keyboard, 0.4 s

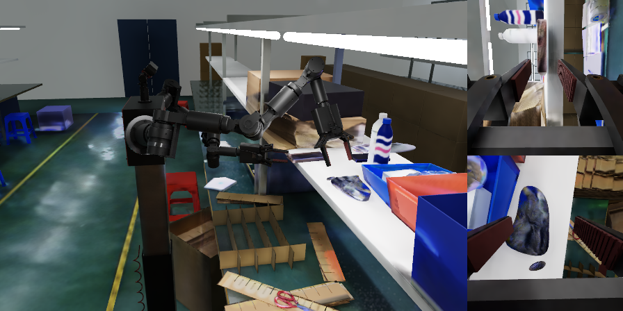R 395 474 1216, 27 88 -38, -94 15 -31, 85. L 246 579 1573, 98 2 -20, -2 100 1, 41. Camera 1094, 0 34 94, 100 0 0

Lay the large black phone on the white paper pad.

L> d10 r1 s2 x41
